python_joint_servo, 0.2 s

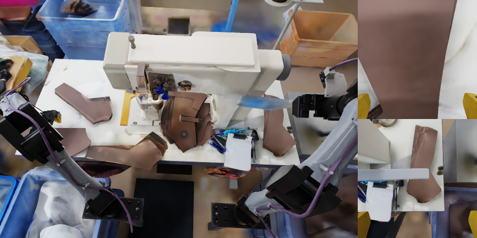R joints -40 90 110 -88 -19 -37, 276 -390 311, 49 1 -87, 2 -100 -1, 93. L joints 50 127 97 -63 8 -38, 280 529 25, 8 -12 -99, 100 -2 8, 85. Camera -94 7 864, 49 1 -87, 5 -100 2
right.servo_j([-0.694, 1.566, 1.916, -1.528, -0.325, -0.639])
right.gripper.move(0.093)
left.servo_j([0.875, 2.212, 1.697, -1.101, 0.138, -0.664])
left.gripper.move(0.085)

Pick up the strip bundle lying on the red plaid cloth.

left.servo_j([0.880, 2.223, 1.668, -1.087, 0.149, -0.667])
left.gripper.move(0.084)
